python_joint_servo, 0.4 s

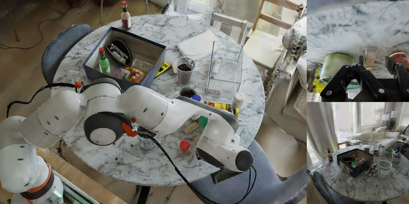R joints -39 48 -17 -86 50 110 -136, 499 -438 38, 33 47 -82, -82 58 0, 48. Camera -144 -608 1266, 48 32 -82, 56 -83 0
arm.servo_j([-0.689, 0.839, -0.289, -1.495, 0.880, 1.922, -2.370])
arm.gripper.move(0.048)

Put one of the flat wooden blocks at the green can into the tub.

arm.servo_j([-0.688, 0.869, -0.278, -1.485, 0.896, 1.946, -2.373])
